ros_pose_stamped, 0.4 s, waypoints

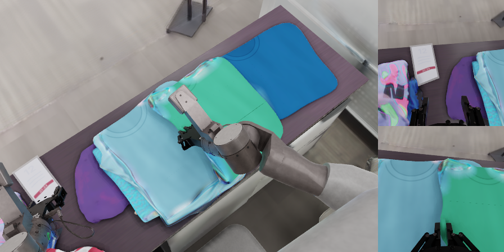R 437 -164 98, 64 5 -76, 9 -100 1, 9. L 466 194 171, 62 -18 -76, -12 -98 14, 56. Camera 125 59 943, 34 -26 -90, -61 -79 0
right_pose: {position: {x: 0.4368, y: -0.1644, z: 0.0983}, orientation: {x: -0.938, y: -0.043, z: -0.343, w: 0.012}}
right_gripper: {position: 0.0092}
left_pose: {position: {x: 0.4658, y: 0.1941, z: 0.1711}, orientation: {x: 0.938, y: -0.034, z: 0.333, w: 0.086}}
left_gripper: {position: 0.0558}

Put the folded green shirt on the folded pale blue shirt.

right_pose: {position: {x: 0.4157, y: -0.0278, z: 0.0828}, orientation: {x: -0.937, y: -0.074, z: -0.341, w: 0.027}}
right_gripper: {position: 0.0000}
left_pose: {position: {x: 0.4657, y: 0.1941, z: 0.1710}, orientation: {x: 0.938, y: -0.034, z: 0.333, w: 0.085}}
